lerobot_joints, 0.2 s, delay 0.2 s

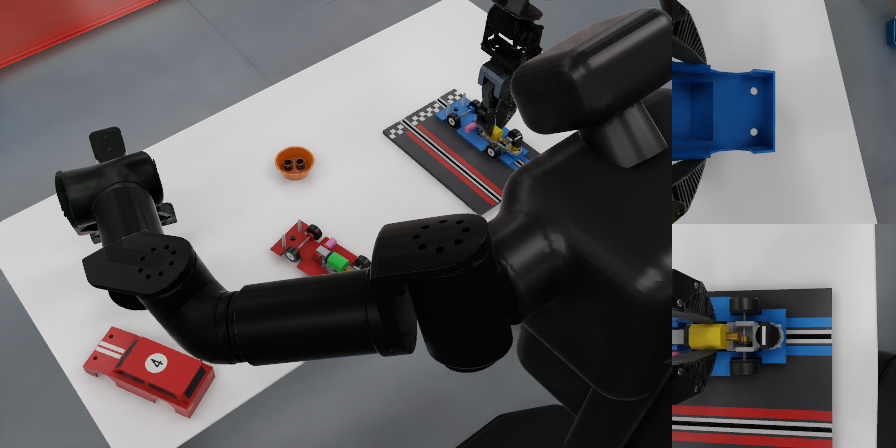R joints -87 -47 108 -64 51 -61 29, 462 -343 44, 0 0 -100, -4 100 0, 24. L joints -70 47 -73 -63 73 51 -2, 626 347 75, 47 -14 -87, -28 -96 0, 80. Camera -280 566 1170, 51 -36 -78, -59 -81 -1
{"right_j1.pos": -86.6, "right_j2.pos": -46.9, "right_j3.pos": 108.4, "right_j4.pos": -64.4, "right_j5.pos": 51.5, "right_j6.pos": -61.2, "right_j7.pos": 29.5, "right_grip.pos": 25, "left_j1.pos": -69.6, "left_j2.pos": 47.0, "left_j3.pos": -73.5, "left_j4.pos": -63.4, "left_j5.pos": 72.7, "left_j6.pos": 50.8, "left_j7.pos": -2.3, "left_grip.pos": 84}

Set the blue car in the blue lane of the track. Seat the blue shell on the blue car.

{"right_j1.pos": -86.3, "right_j2.pos": -47.0, "right_j3.pos": 108.5, "right_j4.pos": -64.6, "right_j5.pos": 51.6, "right_j6.pos": -60.9, "right_j7.pos": 29.3, "right_grip.pos": 38, "left_j1.pos": -69.6, "left_j2.pos": 47.0, "left_j3.pos": -73.5, "left_j4.pos": -63.4, "left_j5.pos": 72.7, "left_j6.pos": 50.8, "left_j7.pos": -2.3, "left_grip.pos": 71}
